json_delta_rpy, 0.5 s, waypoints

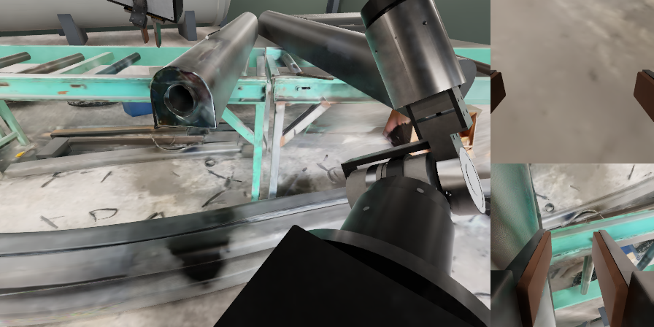R 668 -393 919, 48 -27 -83, 79 55 27, 23. L 634 470 173, 74 2 -67, 1 -100 -1, 74. Base. Head -52 37. Camera 109 -46 1017, 50 -63 -60, -78 -63 1

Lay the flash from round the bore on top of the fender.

{"right": {"position": {"x": -96.5, "y": 134.7, "z": -45.6}, "rotation": {"roll": -26.5, "pitch": -7.3, "yaw": 0.9}}, "left": {"position": {"x": -0.1, "y": 0.1, "z": -0.2}}, "base": {"forward": 0.1, "left": -0.1, "turn_left": 0.1}, "head": {"pan": 0.0, "tilt": -0.1}}
